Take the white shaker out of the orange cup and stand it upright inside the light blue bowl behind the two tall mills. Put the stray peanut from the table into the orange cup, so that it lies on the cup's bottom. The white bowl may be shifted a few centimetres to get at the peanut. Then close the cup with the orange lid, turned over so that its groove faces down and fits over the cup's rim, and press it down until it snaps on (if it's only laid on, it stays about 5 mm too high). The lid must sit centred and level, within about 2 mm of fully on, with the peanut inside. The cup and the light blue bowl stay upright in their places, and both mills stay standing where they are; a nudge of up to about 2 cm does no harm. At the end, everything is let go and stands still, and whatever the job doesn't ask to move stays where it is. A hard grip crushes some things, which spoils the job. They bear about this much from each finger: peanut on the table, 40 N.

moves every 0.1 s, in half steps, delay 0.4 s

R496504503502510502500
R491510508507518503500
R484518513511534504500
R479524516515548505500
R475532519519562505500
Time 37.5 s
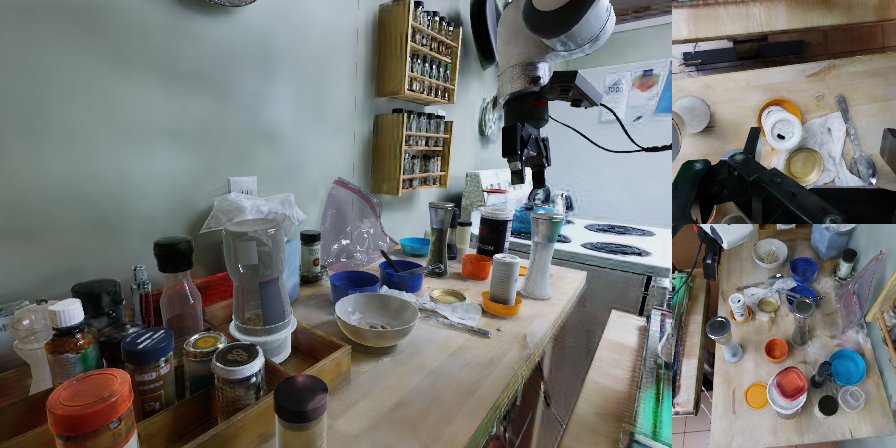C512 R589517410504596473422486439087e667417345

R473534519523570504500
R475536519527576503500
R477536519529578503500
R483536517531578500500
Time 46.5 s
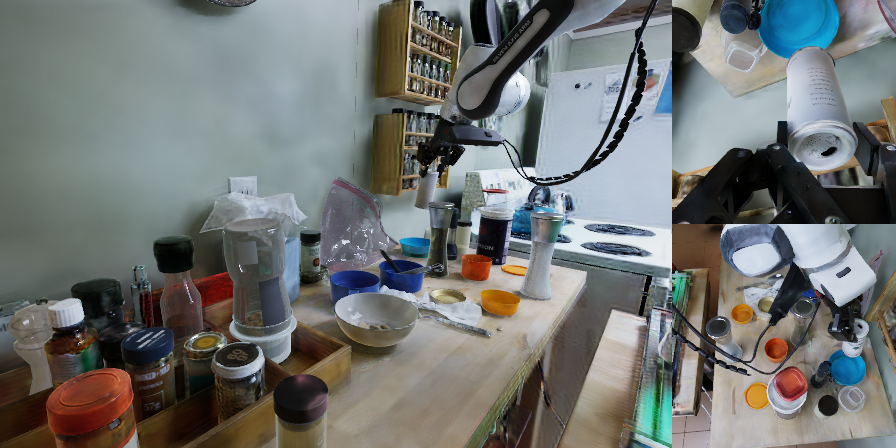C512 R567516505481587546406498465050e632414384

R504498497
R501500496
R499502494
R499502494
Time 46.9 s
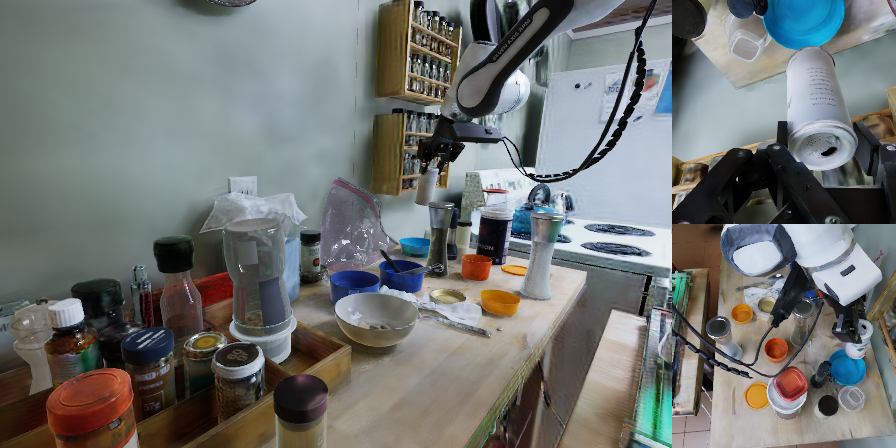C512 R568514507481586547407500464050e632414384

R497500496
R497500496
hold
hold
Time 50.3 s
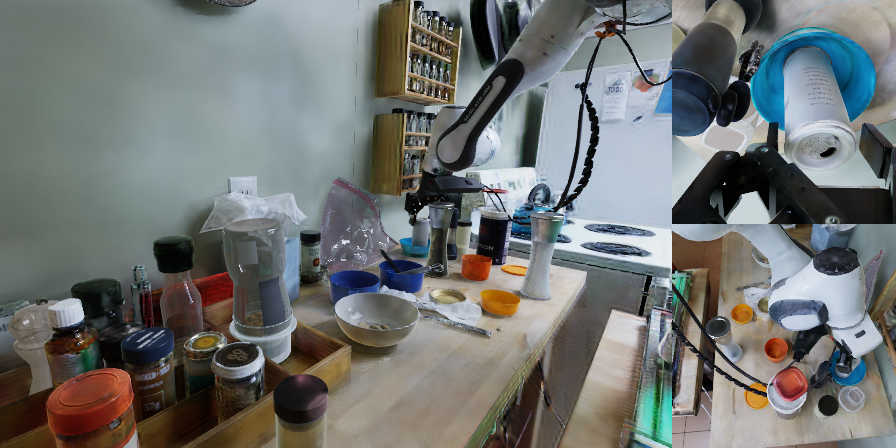C512 R565554512488594531407500463062e623428411

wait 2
R505470493509500502500
R508442486518500507500
R512402477528500509500
R520372464533500512500
R521356459524504510500
R519350458513504506500
R516376442505510503500
R512408422496514499500
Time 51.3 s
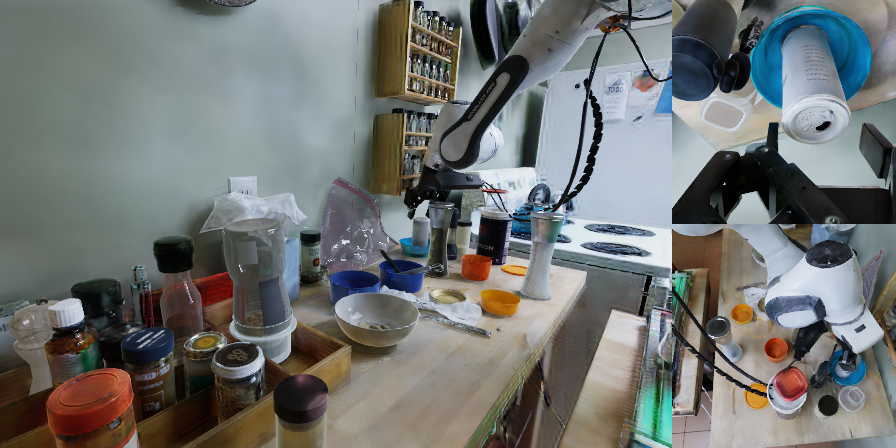C512 R564547514484591539408500462062e624425408

R507450377487524496500
R504480338479534496500
R503494310477540496500
R505498300477544496500
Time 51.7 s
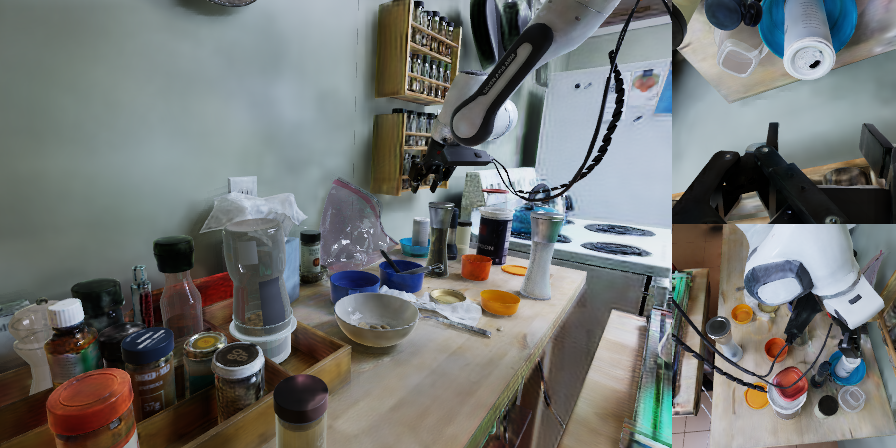C512 R565527511482587547407501463062e628418395

R511498299479546496500
R515496300479546496500
R516498302477548498500
R516502304478548500500
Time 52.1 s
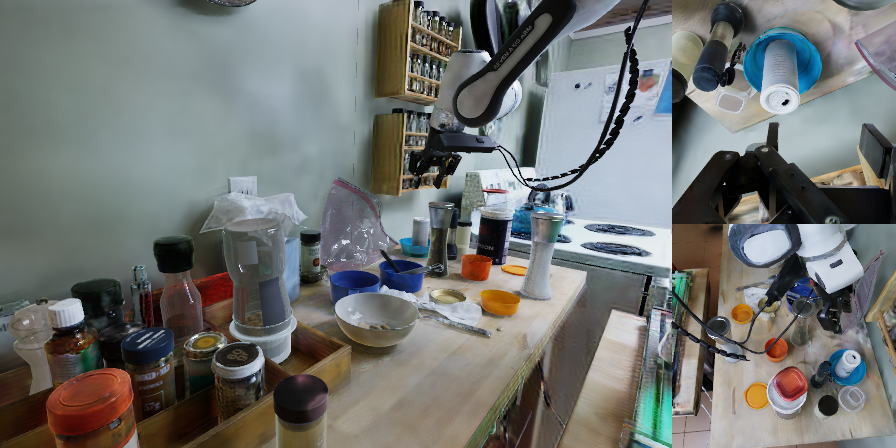C512 R562524491490591539403500475062e631414383

R519514307478552502500
R523526310478554504500
R531546317481558506490
R536560324481562506490
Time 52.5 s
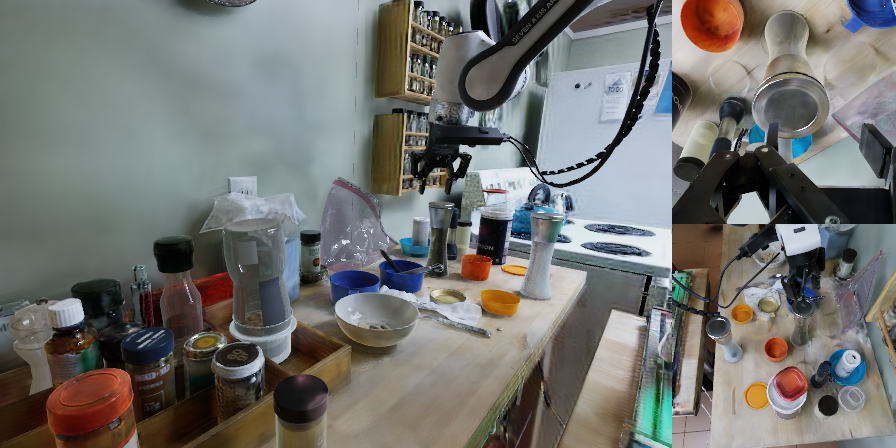C512 R561525464499596528400501495062e635411369

R545578337483564507483
R548590346483566507491
R550600354487566508483
R547604363490568512491
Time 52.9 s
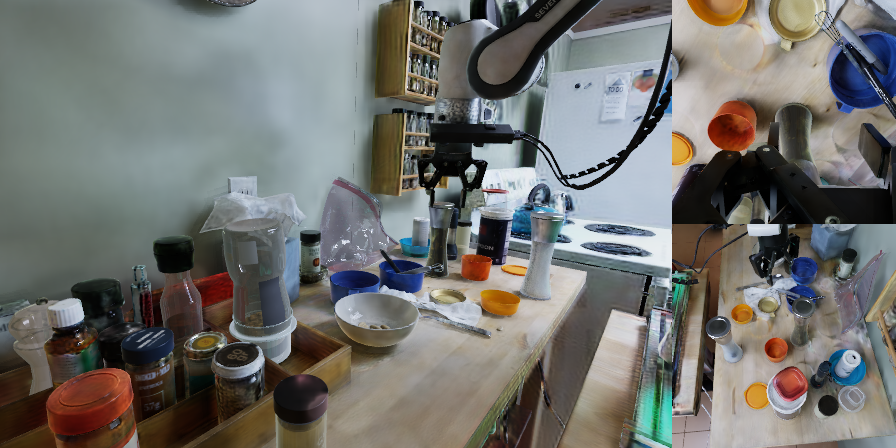C512 R561530437504599516402501518056e640411358

R545608382494560511488
R544608398496550511500
R542606429500536508500
R535606449501524506500
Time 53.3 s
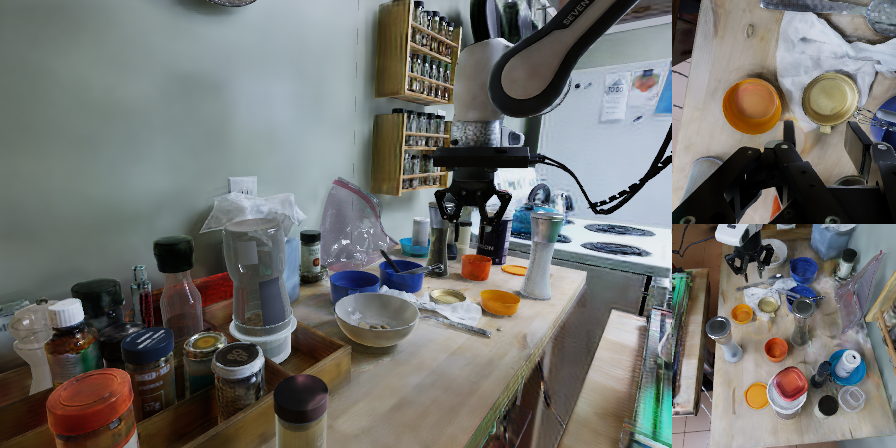C512 R567544413505600503411503546038e643412354

R526600467501516504500
R518596474498512502500
R507570482498510502500
R502544489498510500500
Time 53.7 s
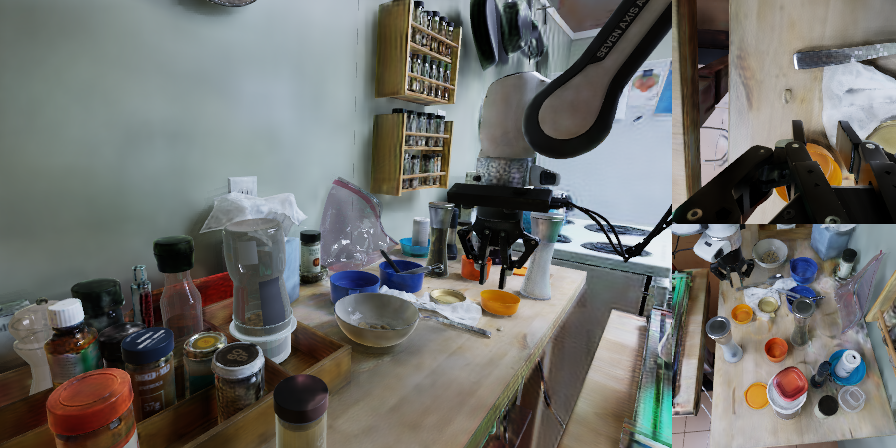C512 R573560399501600500422501563029e641412355

R499524496500508500500
R494508501500508502500
R493502503503506504500
R493500503503506504500
